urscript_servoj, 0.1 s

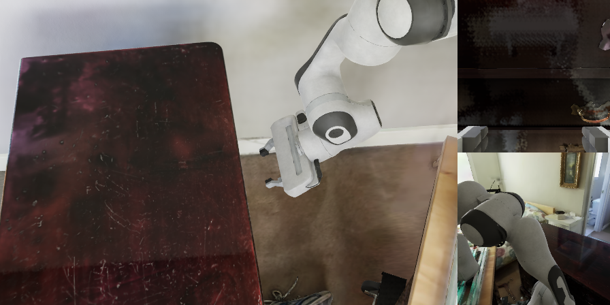R joints -41 69 9 -104 109 135 -130, 497 -190 -140, 71 40 -57, 49 -87 0, 77. Camera 292 556 978, 22 -54 -81, -93 -38 0
servoj([-0.7195, 1.2079, 0.1576, -1.8103, 1.8963, 2.3615, -2.2611])
rq_move(3)

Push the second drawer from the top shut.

halt
